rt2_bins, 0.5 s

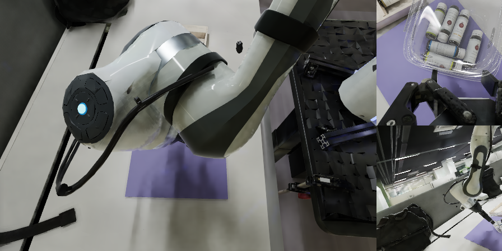R 479 117 80, -24 -39 -89, -83 55 -2, 71. Camera 452 351 566, 3 -45 -89, -100 -7 0

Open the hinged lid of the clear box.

0 159 106 165 127 129 140 52
